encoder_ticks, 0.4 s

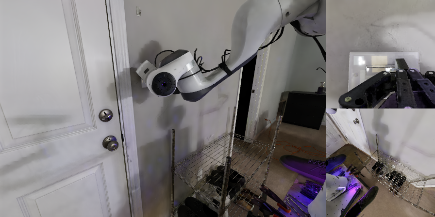R joints 35 11 2 -109 -104 114 34, 684 265 499, 91 -42 0, 0 1 -100, 0. Camera 70 629 533, 79 -55 -27, -58 -82 -3
2451,2171,2071,808,863,3340,2438,0

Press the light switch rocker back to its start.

2443,2189,2066,838,847,3371,2430,0
